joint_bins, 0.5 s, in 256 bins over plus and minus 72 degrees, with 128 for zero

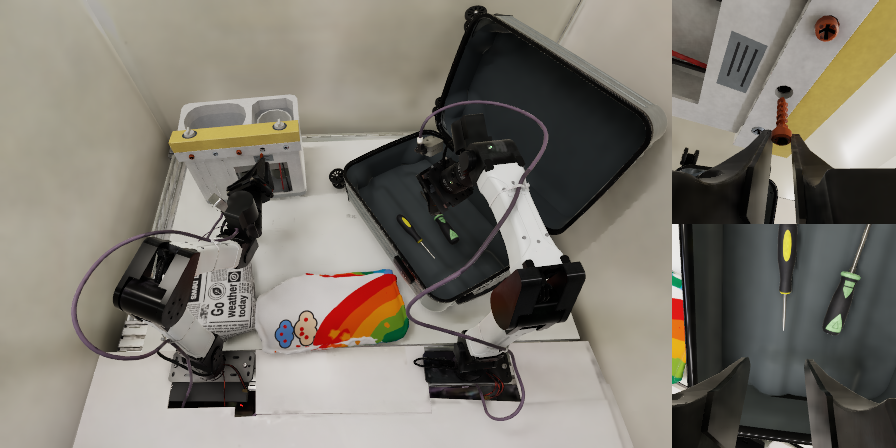R joints 7 91 94 -70 -13 -26, 327 -240 228, 36 27 -89, 59 -81 -1, 42. L joints -20 94 37 54 -26 -118, 451 194 232, 99 11 -2, -3 46 89, 13. Camera -174 -17 949, 53 2 -85, 1 -100 -2

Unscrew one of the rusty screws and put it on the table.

128 128 128 128 128 128 123 126 117 132 114 125 210 0
